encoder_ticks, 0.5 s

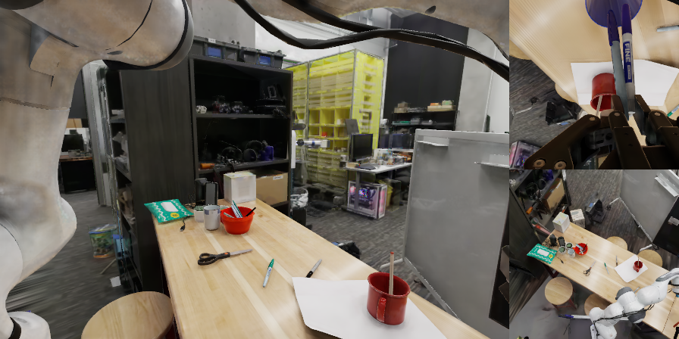R joints -54 20 -15 -94 37 102 -114, 356 -534 258, 43 28 -86, -54 84 1, 17. Camera -38 -409 460, 82 54 -19, 55 -84 0
1428,2272,1874,983,2468,3212,755,17

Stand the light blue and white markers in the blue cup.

1416,2339,1884,922,2537,3301,657,0
